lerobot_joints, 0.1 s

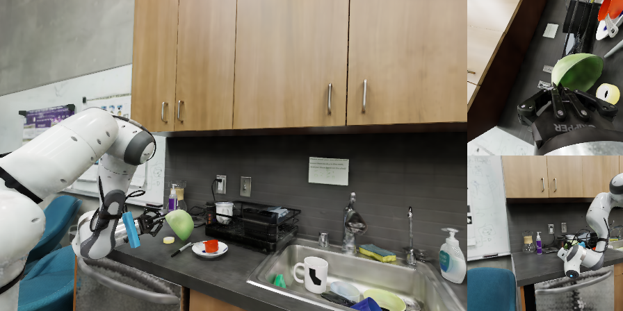R joints -3 46 37 -125 -136 64 49, 629 139 238, 81 -53 26, 11 -30 -95, 6. Camera -168 -538 505, 91 41 1, 41 -91 3
{"j1.pos": -2.7, "j2.pos": 46.4, "j3.pos": 37.1, "j4.pos": -124.9, "j5.pos": -136.4, "j6.pos": 63.6, "j7.pos": 48.8, "grip.pos": 7}

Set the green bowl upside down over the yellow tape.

{"j1.pos": -3.7, "j2.pos": 45.7, "j3.pos": 38.5, "j4.pos": -125.9, "j5.pos": -135.5, "j6.pos": 64.9, "j7.pos": 50.3, "grip.pos": 0}
